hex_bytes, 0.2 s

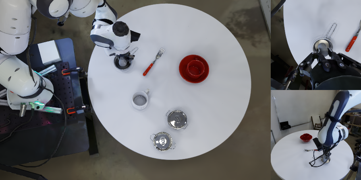R -67 1361 528, -2 100 -1, 92 1 -40, 36. Camera 1415, 0 97 25, 100 0 0

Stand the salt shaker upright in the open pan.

7FF8067FF7ED7FC80D5B8
